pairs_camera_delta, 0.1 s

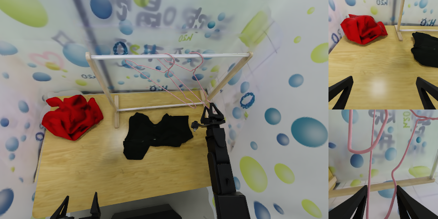R 215 -13 647, -8 -95 31, 26 -32 -91, 46. L -321 342 526, -14 -71 69, 99 -5 15, 100. Base. Camera 794, 15 -40 -90

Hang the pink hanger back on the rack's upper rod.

R: position x=+0 y=+1 z=+2 rotation rx=-0.2 ry=+0.0 rz=+0.0 grip=+26 | L: position x=+0 y=+0 z=+0 grip=-1
